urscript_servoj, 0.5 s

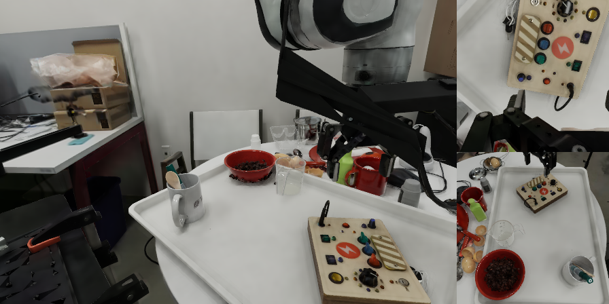R joints -15 36 -4 -111 4 147 -74, 585 -203 168, 0 0 -100, -79 61 0, 83. Camera 161 -367 399, 58 71 -38, 75 -65 -7
servoj([-0.2643, 0.6205, -0.0764, -1.9364, 0.0654, 2.5604, -1.2870])
rq_move(1)

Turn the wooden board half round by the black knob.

halt
